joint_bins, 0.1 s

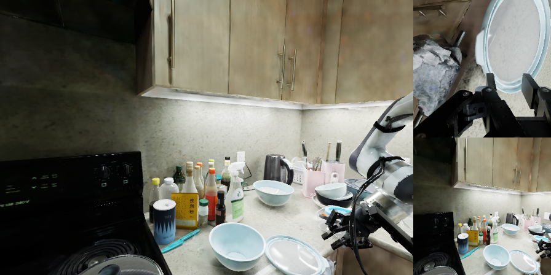R joints -37 16 6 -142 79 140 -53, 455 -147 73, 48 47 -74, 56 48 67, 34. Camera 165 480 469, 88 -46 -9, -46 -89 2

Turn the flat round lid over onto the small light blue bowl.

116 142 124 131 125 103 111 98
